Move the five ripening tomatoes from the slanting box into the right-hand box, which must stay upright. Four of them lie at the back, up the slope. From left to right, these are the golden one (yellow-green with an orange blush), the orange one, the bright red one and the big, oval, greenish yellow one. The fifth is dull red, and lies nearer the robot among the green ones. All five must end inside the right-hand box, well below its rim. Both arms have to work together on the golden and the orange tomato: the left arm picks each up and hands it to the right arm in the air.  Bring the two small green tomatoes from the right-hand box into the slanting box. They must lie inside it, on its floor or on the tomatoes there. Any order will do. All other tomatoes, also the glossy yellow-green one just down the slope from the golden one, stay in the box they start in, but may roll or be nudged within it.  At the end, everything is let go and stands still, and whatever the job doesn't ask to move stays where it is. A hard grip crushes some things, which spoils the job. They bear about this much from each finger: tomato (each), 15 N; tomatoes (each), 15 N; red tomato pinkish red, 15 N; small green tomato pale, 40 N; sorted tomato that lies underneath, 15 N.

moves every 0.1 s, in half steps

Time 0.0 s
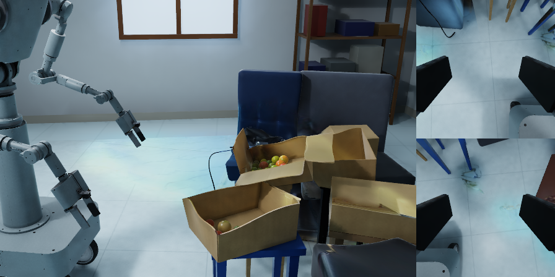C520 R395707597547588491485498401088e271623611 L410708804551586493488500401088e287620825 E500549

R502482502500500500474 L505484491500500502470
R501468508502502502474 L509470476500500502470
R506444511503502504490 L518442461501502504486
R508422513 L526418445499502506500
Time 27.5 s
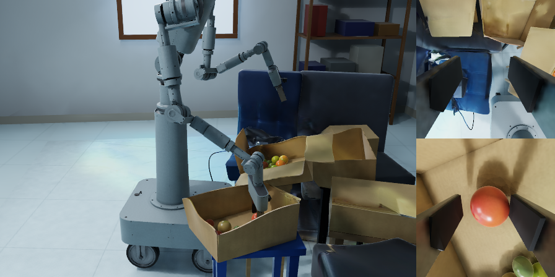C520 R555740660506597523521521404059e474622659 L607654833540592496489500401059e504624863 E476571

R500482496
R498464492
R496436481497488499500
R491416475495478498500
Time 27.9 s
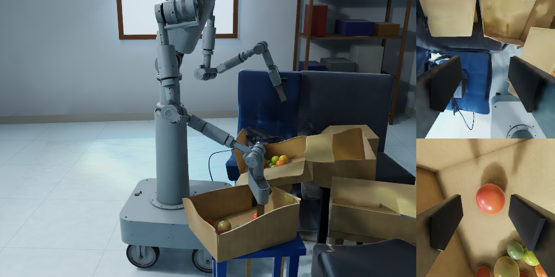C520 R554732659505597523524521405059e471622658 L607654833540592496489500401059e504624863 E476571

R470440450488458495500
R447470433484444495500
R428488419480436497500
R427496417480432497500
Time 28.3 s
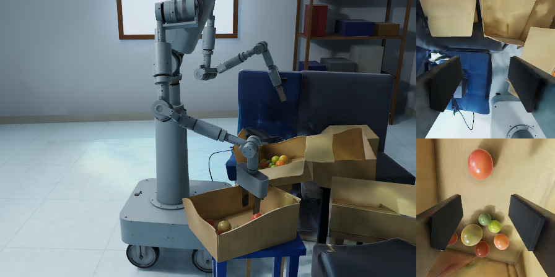C520 R545723647501599514560510421059e461619646 L607654833540592496489500401059e504624863 E476571

R431500426481436499500
R443502438483440498500
R460518456489460497500
R469534469493478499500
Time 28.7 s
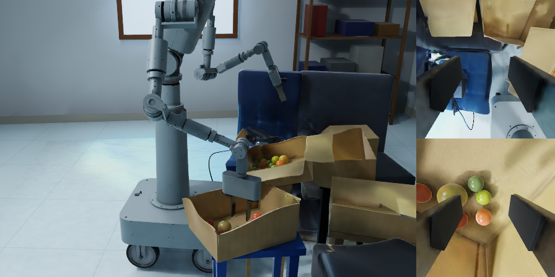C520 R534724633501600501588500452059e452613636 L607654833540592496489500401059e504624863 E476571

R482534485497490502500
R495528496
R499514498
hold
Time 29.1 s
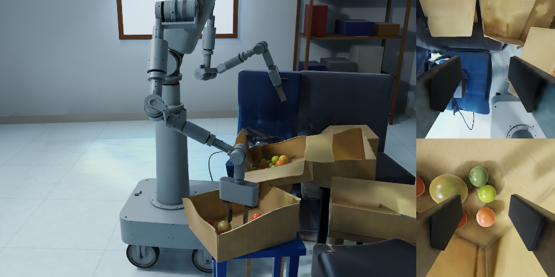C520 R531730631499600500590501455059e452614637 L607654833540592496489500401059e504624863 E476571

hold
hold
R502514499500500500484
R503528498500500500484
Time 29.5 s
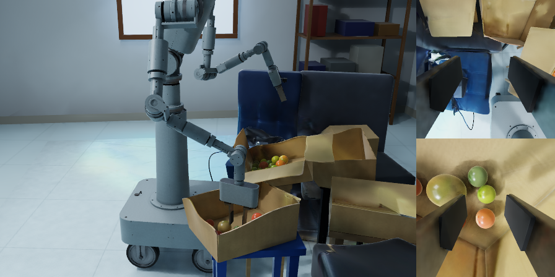C520 R531732631499600500590501455046e453614637 L607654833540592496489500401059e504624863 E476571

R502542499500500500495
R502552499
R499544503
R502536503
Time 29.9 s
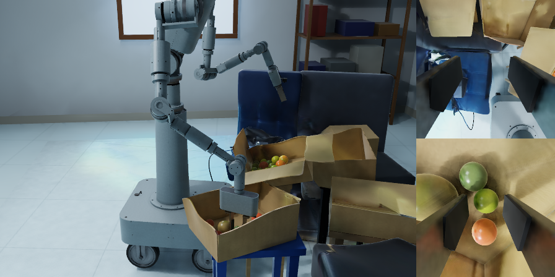C520 R531742631500600500590500455044e458616640 L607654833540592496489500401059e504624863 E476571

R501526502
R501520502
R500510500
hold
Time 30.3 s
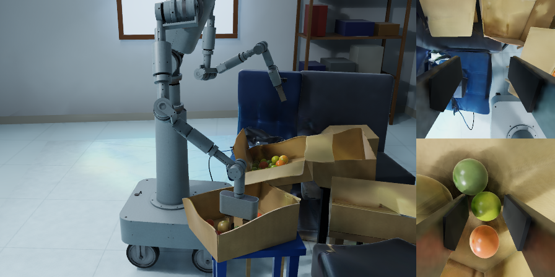C520 R531745631499600500590501455044e460617641 L607654833540592496489500401059e504624863 E476571

hold
hold
R500500500500500500495
R500502500500500500495
R500502500500500500495
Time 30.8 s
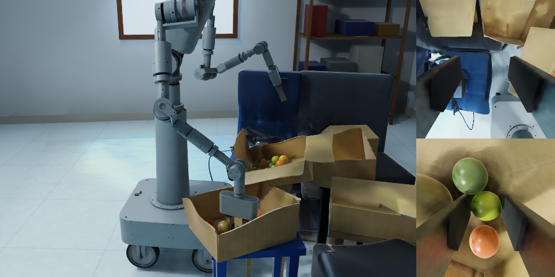C520 R531745631499600500590501455038e460617642 L607654833540592496489500401059e504624863 E476571

R500500500500500500495
R501500502500500500495
R501500502500500500495
hold
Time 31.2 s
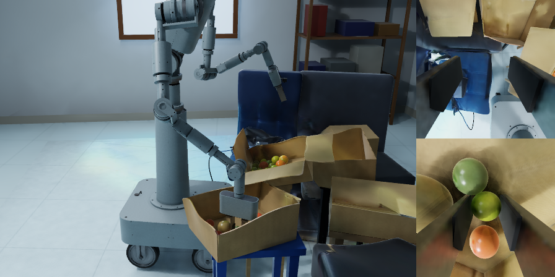C520 R531745631499600500590501455033e460617642 L607654833540592496489500401059e504624863 E476571

hold
R500484500
R502466499
R501448497
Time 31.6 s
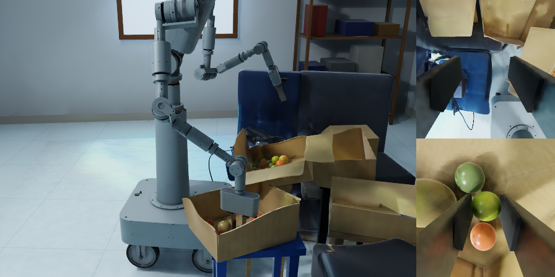C520 R532740632500600500590500456033e458616640 L607654833540592496489500401059e504624863 E476571

R499440498
R498432497
R501428497
R501446497
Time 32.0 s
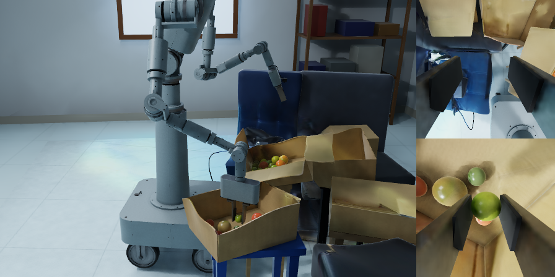C520 R532728631500600500590501456033e452613636 L607654833540592496489500401059e504624863 E476571

R499464498
R499484498
hold
hold
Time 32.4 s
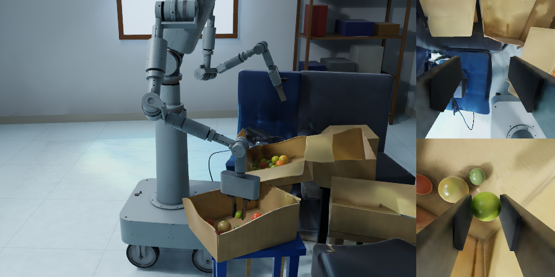C520 R532723631500600500590500456033e450612634 L607654833540592496489500401059e504624863 E476571

hold
R500476500
R500454500499502498500
R506418506497504495500
R509390511496504493500
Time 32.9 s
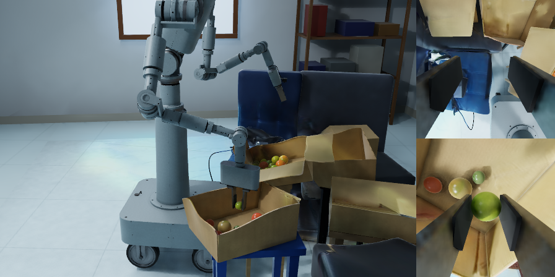C520 R532710632502600499589498454033e447610632 L607654833540592496489500401059e504624863 E476571

R528386535495504491500
R545392560493504492500
R563422584495504491500
R578450603496504489500
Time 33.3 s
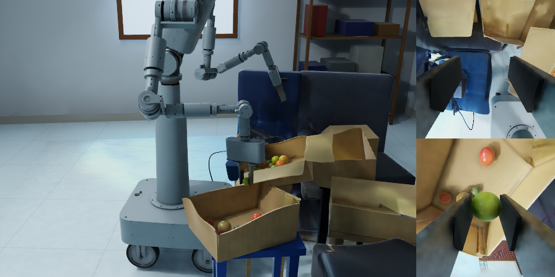C520 R542690646507600494586491450033e451612635 L607654833540592496489500401059e504624863 E476571

R582474614495506491500
R582490614496504493500
R583496616498502492500
R581498617498504492500
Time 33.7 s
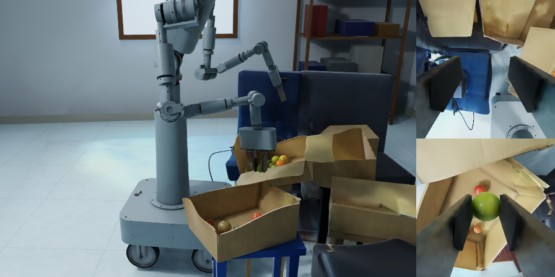C520 R559688670512599490584484448033e467620651 L607654833540592496489500401059e504624863 E476571

R580498618497504495500
R581498617497504495500
R583496621498504492500
R581496617498502492500
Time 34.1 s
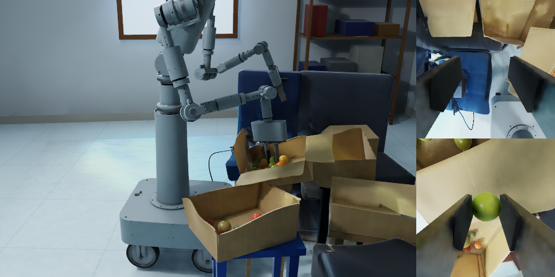C520 R576689694516598487581479445033e484623669 L607654833540592496489500401059e504624863 E476571

R582504619496504493500
R583510616495506491500
R576540595495504491500
R571570577496502493500
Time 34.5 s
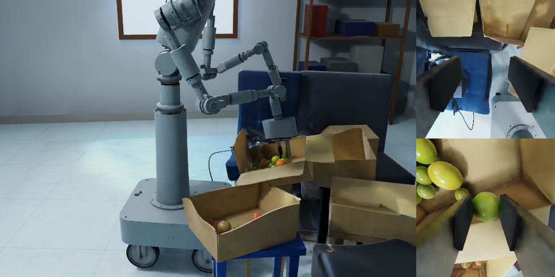C520 R593695716522596483577472443033e498620686 L607654833540592496489500401059e504624863 E476571

R545586535497502495500
R523594501496504497500
R514578488
R508560486
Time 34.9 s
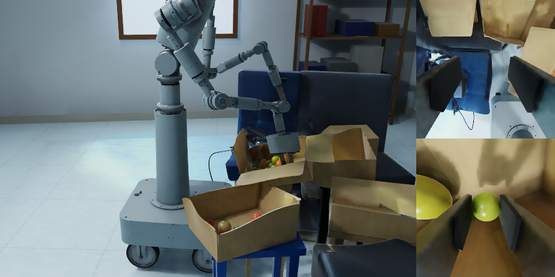C520 R598714716523595480576470442033e505617692 L607654833540592496489500401059e504624863 E476571

R509540491
R505530493
R505514497
hold
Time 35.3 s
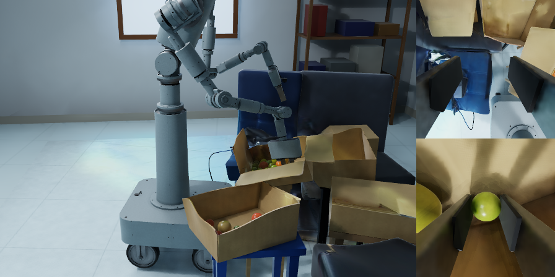C520 R600719715523595480576470442033e508616692 L607654833540592496489500401059e504624863 E476571

hold
hold
hold
R500500500500500500509
R500500500500500500509
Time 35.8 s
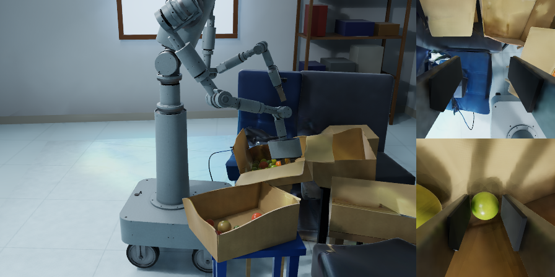C520 R600719715523595480576470442040e508616692 L607654833540592496489500401059e504624863 E476571

hold
hold
hold
hold
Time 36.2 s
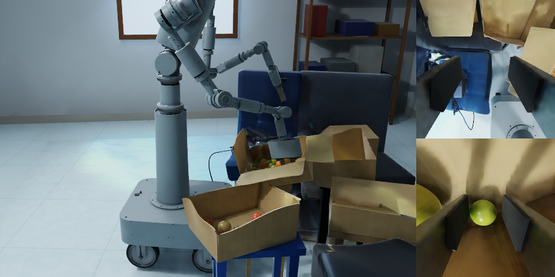C520 R600719715523595480576470442042e507616692 L607654833540592496489500401059e504624863 E476571

R495478503
R489460509
R484438513500484500500
R477420517500466500500
